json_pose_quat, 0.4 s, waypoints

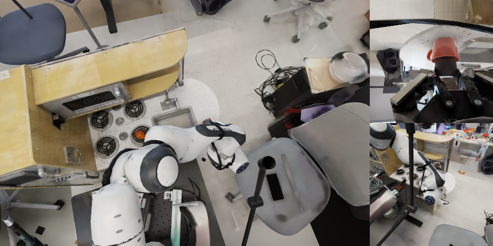R 517 -401 65, 80 13 -59, -16 99 -1, 34. Camera 254 -196 1070, 28 -8 -96, -27 -96 0
{"arm": {"position": [0.517, -0.401, 0.065], "rotation": [0.452, -0.075, 0.888, 0.033], "gripper": 0.034}}

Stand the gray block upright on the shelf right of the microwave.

{"arm": {"position": [0.532, -0.357, 0.201], "rotation": [0.458, -0.056, 0.887, 0.028], "gripper": 0.020}}
